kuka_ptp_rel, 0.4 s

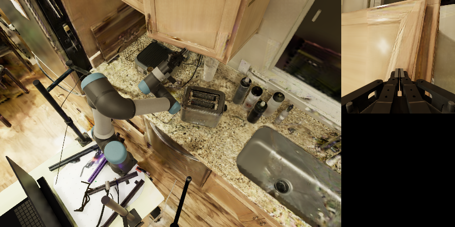R joints -192 -77 119 -247 -93 88, 577 1 508, 86 -24 44, 43 -12 -90, 1. Camera -110 -497 1435, 35 30 -89, 65 -76 0

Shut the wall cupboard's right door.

PTP_REL {A1 0.97, A2 -0.45, A3 -2.09, A4 6.47, A5 -0.12, A6 0.34}
GRIP(0.0)
